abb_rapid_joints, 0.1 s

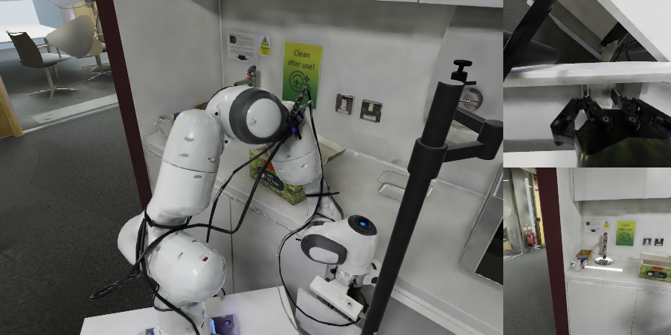R joints -44 26 -34 -143 44 159 -63, 435 34 -141, -2 -1 -100, -59 81 0, 51. Camera 88 -499 717, 14 84 -52, 99 -17 0
MoveAbsJ [-43.9,26.5,-33.6,-143.5,43.6,158.9,-63.0], vmax, fine, tool0;
g_MoveTo 51.2;

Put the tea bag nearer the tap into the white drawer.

MoveAbsJ [-48.4,29.7,-28.9,-140.6,47.6,160.8,-68.4], vmax, fine, tool0;
g_MoveTo 11.4;
